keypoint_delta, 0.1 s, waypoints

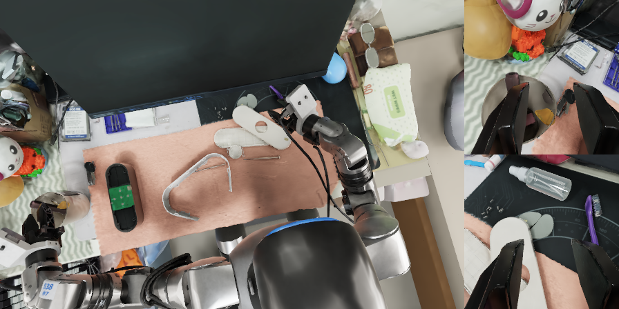R 108 655 175, -63 57 53, 71 13 69, 36. L -409 563 -75, -50 51 71, 75 -17 64, 35. Camera 743, 0 100 8, 100 0 0

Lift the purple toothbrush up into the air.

R522532498559543526567529502 L500499501503500501497501495
